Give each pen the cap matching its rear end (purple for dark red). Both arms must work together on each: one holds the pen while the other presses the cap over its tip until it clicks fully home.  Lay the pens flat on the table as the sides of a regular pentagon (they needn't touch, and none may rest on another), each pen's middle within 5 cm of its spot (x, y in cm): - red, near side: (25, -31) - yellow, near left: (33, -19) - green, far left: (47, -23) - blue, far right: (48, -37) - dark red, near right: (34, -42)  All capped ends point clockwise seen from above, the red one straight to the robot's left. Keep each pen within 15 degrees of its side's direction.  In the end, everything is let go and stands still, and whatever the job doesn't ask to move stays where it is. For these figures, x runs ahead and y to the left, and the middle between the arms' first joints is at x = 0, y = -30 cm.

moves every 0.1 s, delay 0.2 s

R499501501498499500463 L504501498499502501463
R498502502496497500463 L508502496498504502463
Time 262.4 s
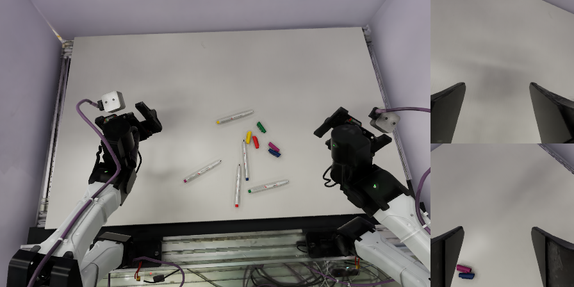C569 R590675331540537584585520451085 L450685346490534594594471521085

R493508506487491500473 L527505488494512507472
R489512510478485500500 L545508480491520512500
R483515515468478500500 L567510470487530517500
R477516518462472501500 L576507465486536520500
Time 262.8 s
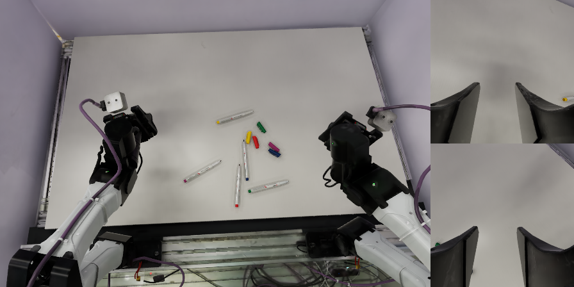C569 R590678332536544582587515454048 L456688343495539592596476515048

R473521517457467502500 L580504464485539522500
R471523513455464503500 L580509462484540524500
R471522511454463503500 L579518459481540526500
R471522508453463503500 L577523456480540527500
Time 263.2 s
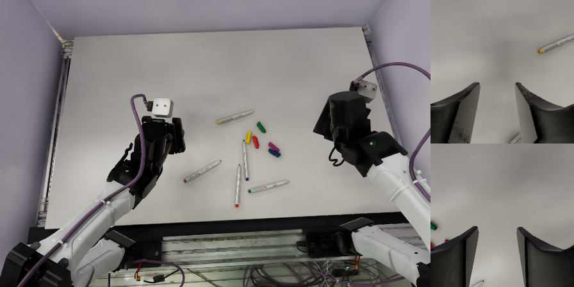C569 R585684340520574564596499472048 L482689335522552582598493479048

R473522505453464503500 L576521455480540527500
R476521502453465503500 L575519455481540526500
R482516496459470503500 L574518454481541526500
R487510492465475503500 L573519452481541526500
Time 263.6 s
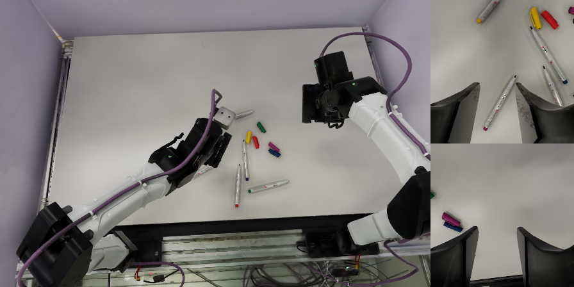C569 R576693348504596529600494506048 L509695324536573558581507441048

R494502485475483502500 L569519452480541526500
R497494485484489502500 L566518451480541526500
R499491486491493502500 L550518456482535524500
R500491490495496502500 L534517460484530521500
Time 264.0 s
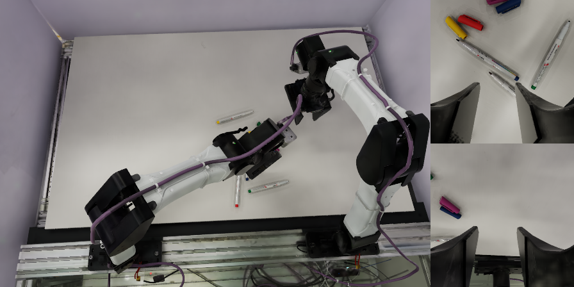C569 R573698350501600503597498526048 L538700315536589529549509413048

R499492494497497501500 L508518469488520517500
R499493497498498501500 L494516479491512512500
R499493498 L488513487494506508500
R499496499 L492510491496504505500
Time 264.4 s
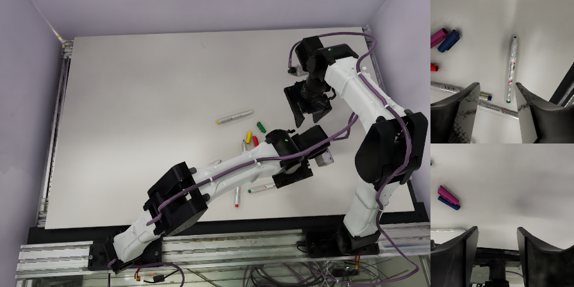C569 R573697347501600500596499528048 L550706308529595513528504404048

L494509493497503503500
L494509493497502503500
L494508494497502503500
L496506495497502502500
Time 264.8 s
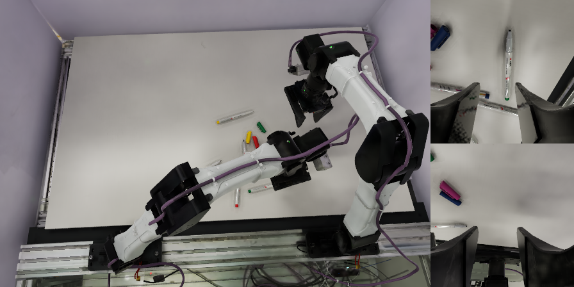C569 R573695347500600499596500530048 L548707306526596510525503403048

L497505495498502502500
L497505495498501502500
L497504496498501502500
L497504497
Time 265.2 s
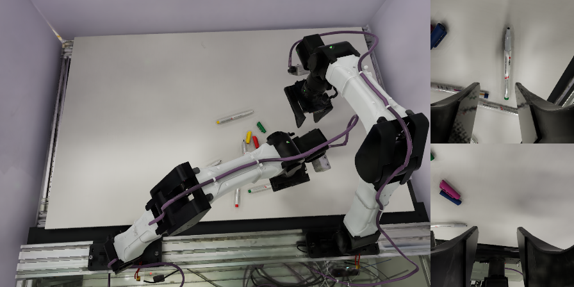C569 R573695347500600498596500530048 L548708306525596509524503403048

L497504497
L497502498
L498500499
hold
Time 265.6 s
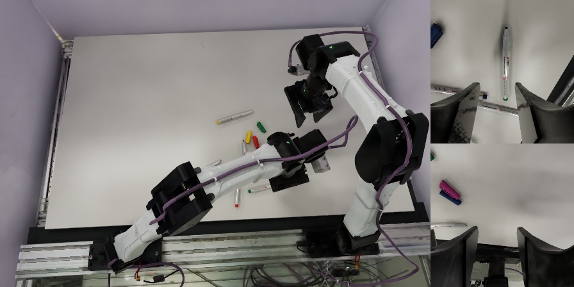C569 R573696347500600498596500530048 L547709305524597507524502403048

hold
hold
hold
hold
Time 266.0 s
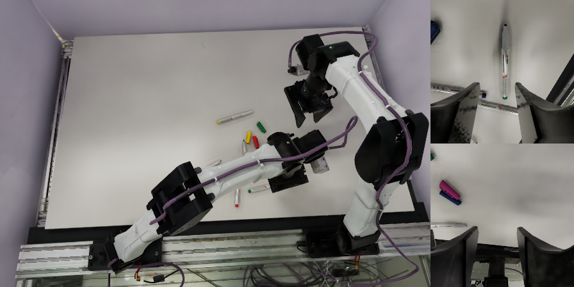C569 R573696347500600498596500530048 L547709305523597507524501403048

hold
L501499498500500499488
L501499496500500499488
L501504493500500499491
L501508490
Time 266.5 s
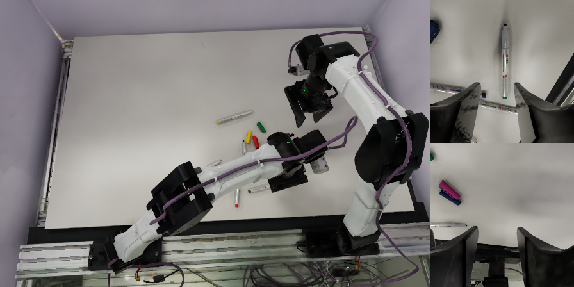C569 R573696347500600498596500530048 L547709305523597507524501403041

L503513491
L506513495502499497500
L509511499502499496500
L509511502502498495500
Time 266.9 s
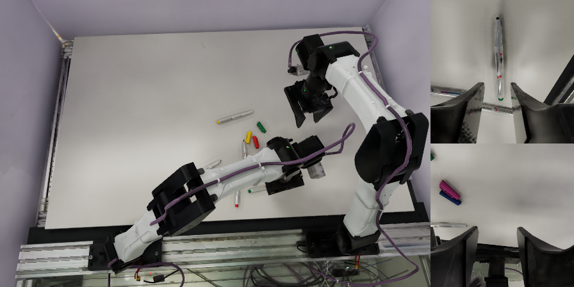C569 R573696347500600498596500530048 L545714302520598505522500402036

L508511502502498496500
L507514502502498497500
L506512502501498497500
L507511502501498497500
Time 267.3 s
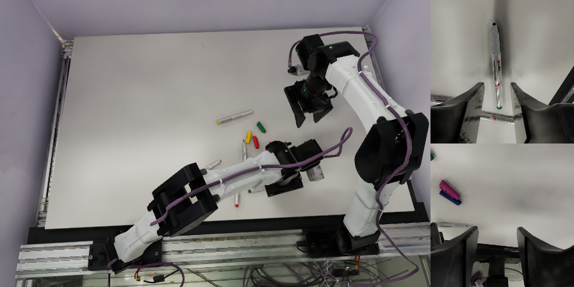C569 R573696347500600498596500530048 L545717302522597506522501402036

L505510501501498497500
L505509501501498498500
L505506501501498498500
L505505501501498498500
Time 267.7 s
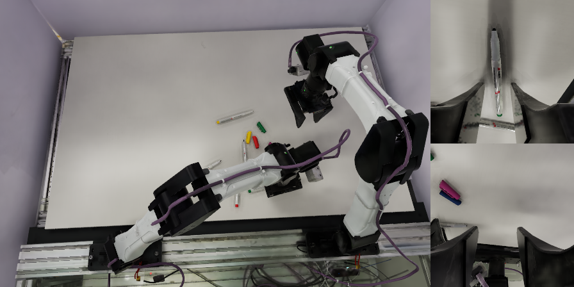C569 R573696347500600498596500530048 L546719302522597506522501402036

L505505501501498498500
L505505501501498498500
L505505501501498498500
L505505501501498498500
L505505501
L505505501501498498500
L505505501
L505505501501498498500
L505505501
L504505501
L504505501
L504505501
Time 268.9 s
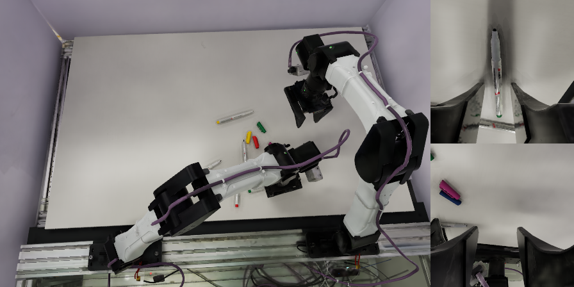C569 R573696347500600498596500530048 L546720302522597506523501403036

L504504501
L504501501
L504498501
L504498501501500498464
L504498501501500498464
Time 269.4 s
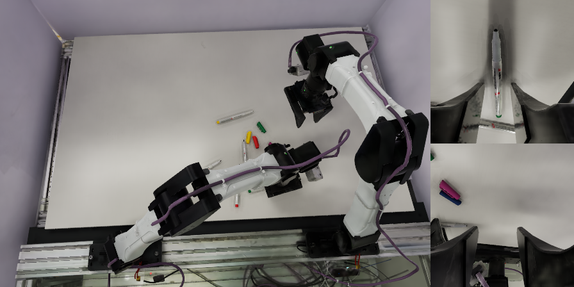C569 R573696347500600498596500530048 L546720302522597507524501403036

L503498500501501498475
L500499501501500500492
L500499501501500500492
L499499501501500500492
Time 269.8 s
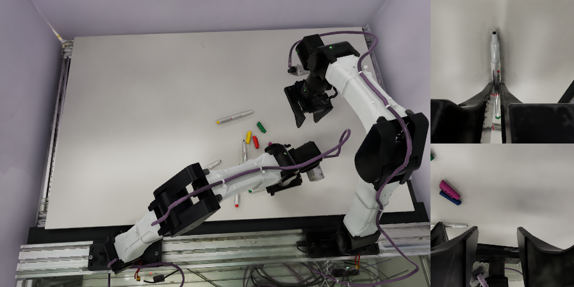C569 R573696347500600498596500530048 L547720302524597507524501403009

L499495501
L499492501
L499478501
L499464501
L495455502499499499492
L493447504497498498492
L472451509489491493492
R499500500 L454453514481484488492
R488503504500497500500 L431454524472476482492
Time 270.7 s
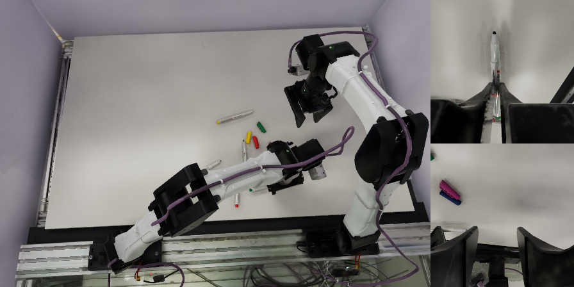C569 R573696347500600498596500530048 L546715302523597505524499403009

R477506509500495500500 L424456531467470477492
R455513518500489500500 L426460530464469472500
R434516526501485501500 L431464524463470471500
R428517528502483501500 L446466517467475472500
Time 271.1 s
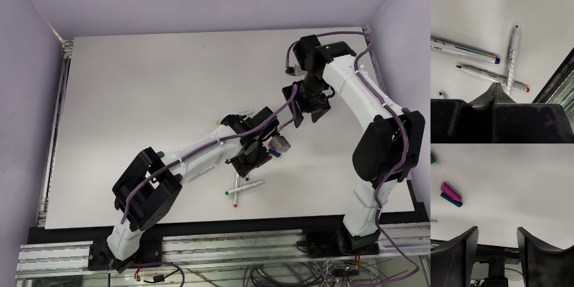C569 R570697348501600497595500532048 L523709310534594490547474416000

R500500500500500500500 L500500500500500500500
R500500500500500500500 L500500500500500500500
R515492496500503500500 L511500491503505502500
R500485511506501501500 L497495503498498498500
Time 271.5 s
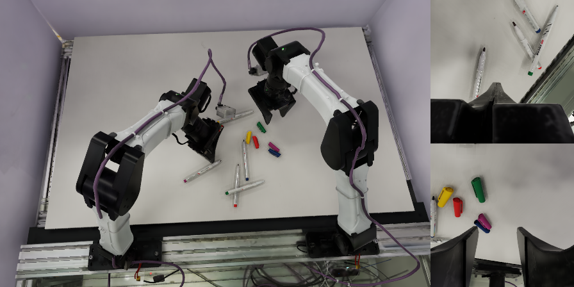C569 R553705353501600496589501545048 L505708318551584483561450438000

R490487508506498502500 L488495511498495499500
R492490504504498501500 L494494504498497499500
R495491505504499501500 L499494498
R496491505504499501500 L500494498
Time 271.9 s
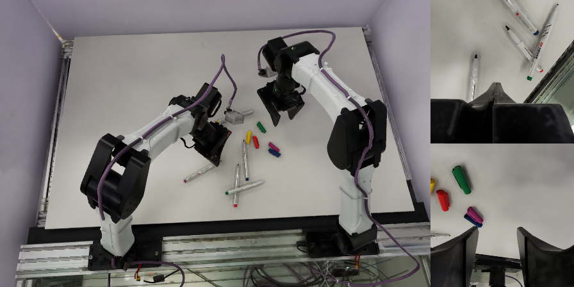C569 R557704353501600495591501542048 L507709318550585484561453436000

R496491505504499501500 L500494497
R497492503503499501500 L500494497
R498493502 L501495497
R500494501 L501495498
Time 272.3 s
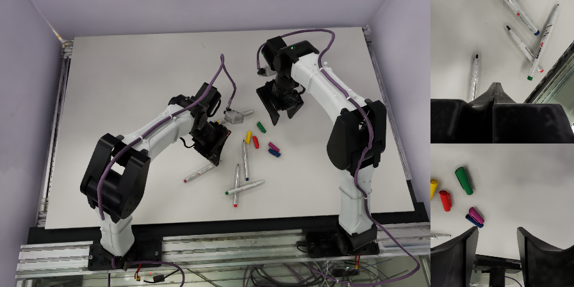C569 R556704353501600497591501542048 L507709318550585484560453436000

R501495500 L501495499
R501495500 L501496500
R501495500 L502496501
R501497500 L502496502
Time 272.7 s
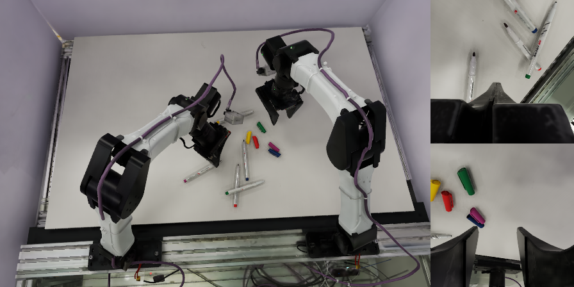C569 R556703354500600497590501543048 L507709317550585482560451437000

L502497503
L501497503
R501502499 L500498502
R501502499
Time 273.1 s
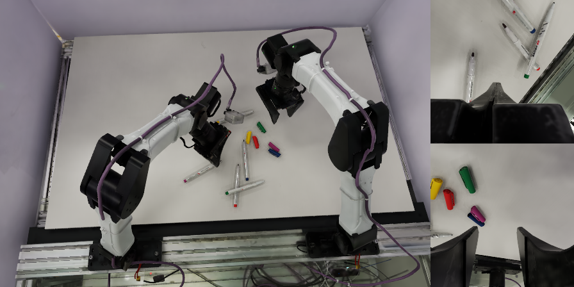C569 R556702354500600499590501543048 L507708317550585482560451437000

R501502499
R498504500 L499498499502502501540
R495505500499499499500 L498496497503503503540
R483511500499496499500 L493490491510507511540
R471517501498493499500 L488484485518511519511
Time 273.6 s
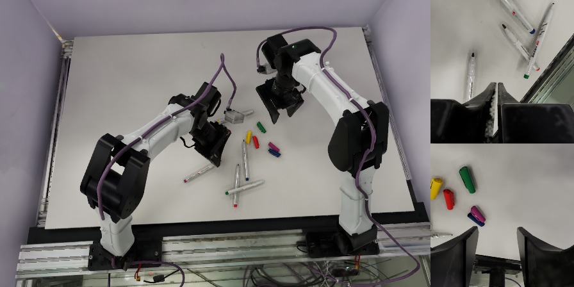C569 R556702354500600499590501543048 L507708317550585482560451437038

R465523501498492499500 L483476479526516527507
R466531501496493498500 L477471477531518532500
R480537498495496497500 L474478484527515530500
R491536500495499498500 L472486493523510527500
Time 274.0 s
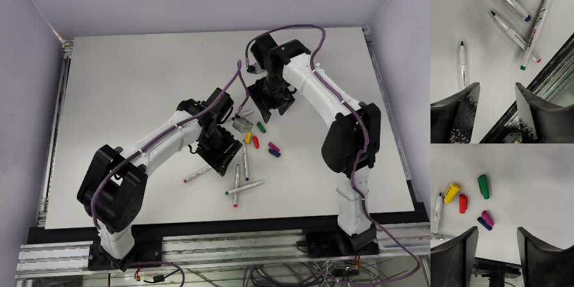C569 R548702354499600501587500549048 L507703311536593489558468425048

R498531501497500498500 L475495503515505520500
R500529500497501498500 L479499508511501514500
R502529498496501498500 L485498509508500508500
R503527496495501498500 L490498508506500505500
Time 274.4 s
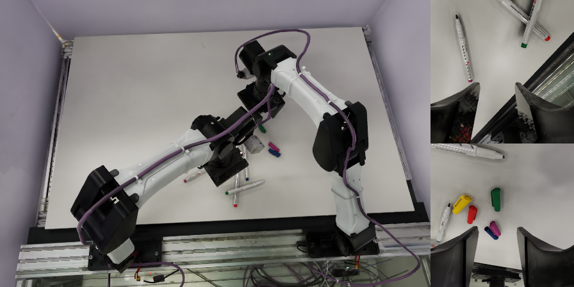C569 R543707355499600501585500552048 L503698305514599502553495415048

R503525496495501498500 L492498507505500504500
R503524496495501497500 L493497506505500503500
R503523495495501497500 L494497504504501503500
R503523495495501497500 L496498503503501501500
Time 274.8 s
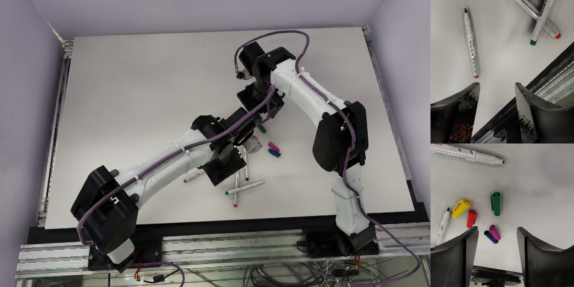C569 R543708355499600501585500552048 L502698306511599505553498415048

R503521495495501497500 L498499501
R502514496496501498500
R501505499 L499502499
R500498500 L499503499
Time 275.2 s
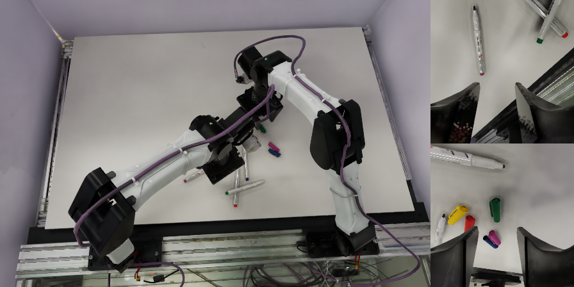C569 R544713354501600497585500552048 L501697307509599508553502415048

R500496501 L499503498
R500496501 L499503498
R500496501 L499503498
R500496501 L499502498
